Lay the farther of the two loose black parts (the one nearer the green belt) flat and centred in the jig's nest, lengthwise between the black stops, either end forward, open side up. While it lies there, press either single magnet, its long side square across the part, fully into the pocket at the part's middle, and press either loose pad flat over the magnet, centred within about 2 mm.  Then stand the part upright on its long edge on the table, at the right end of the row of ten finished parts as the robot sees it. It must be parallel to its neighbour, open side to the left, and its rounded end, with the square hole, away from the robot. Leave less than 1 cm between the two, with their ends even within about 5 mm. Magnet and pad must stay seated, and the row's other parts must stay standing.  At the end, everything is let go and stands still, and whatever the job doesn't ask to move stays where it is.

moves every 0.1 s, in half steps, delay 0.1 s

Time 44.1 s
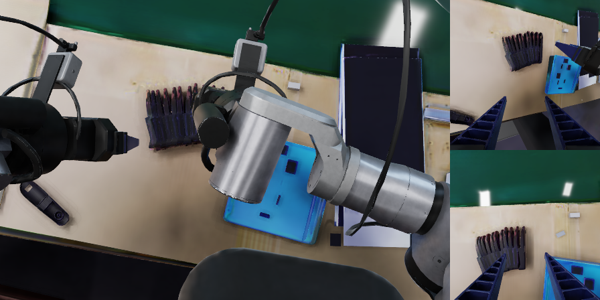C579 R503756321491588547597517486059e567694264 L464738302544587523590458486060e385644256

hold
hold
hold
hold
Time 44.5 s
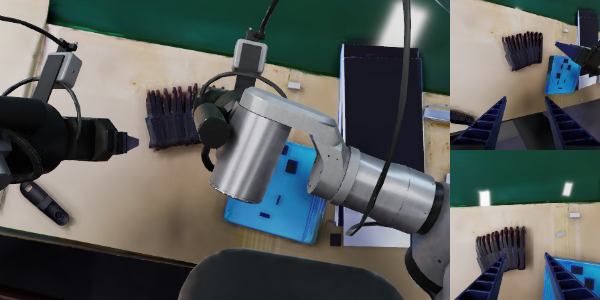C579 R503756321491588547597517486059e568694264 L464738302544587523590458486060e385644256

hold
hold
hold
hold
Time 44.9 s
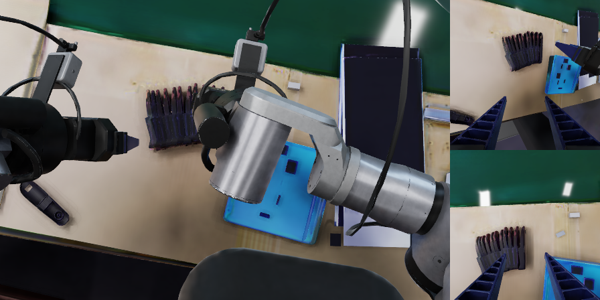C579 R503756321491588547597517486059e568694264 L464738302544587523590458486060e385644256

done
